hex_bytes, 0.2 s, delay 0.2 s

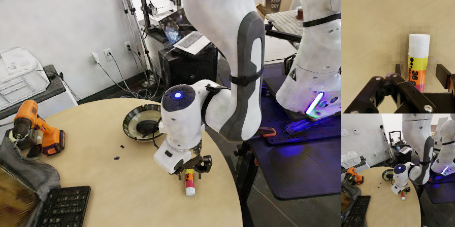R -10 594 302, 1 100 1, 100 -1 -1, 59. Camera 616, -9 70 71, 99 12 0

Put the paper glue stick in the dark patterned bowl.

80080080080080080050A
